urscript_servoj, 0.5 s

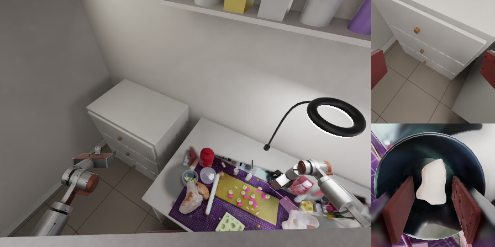R joints 122 -61 -123 -38 43 54 -31, 450 -549 27, 16 -6 -99, 45 -89 13, 32. L joints -81 -89 104 -100 15 46 -18, 549 416 236, 72 0 -69, -1 -100 -1, 84. Torso joints 336. Base. Camera 62 -2 1053, 64 -1 -77, -2 -100 -1
servoj([2.1331, -1.0609, -2.1543, -0.6619, 0.7445, 0.9390, -0.5493]) # right
rq_move(157) # right
servoj([-1.4149, -1.5524, 1.8125, -1.7400, 0.2610, 0.8045, -0.3205]) # left
rq_move(0) # left
set_torso([0.336])
set_base([0.000, 0.000, 0.0000])

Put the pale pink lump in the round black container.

servoj([2.0589, -0.9205, -2.1069, -1.1269, 0.7158, 1.2272, -0.3556]) # right
rq_move(82) # right
set_base([0.000, 0.000, 0.0001])
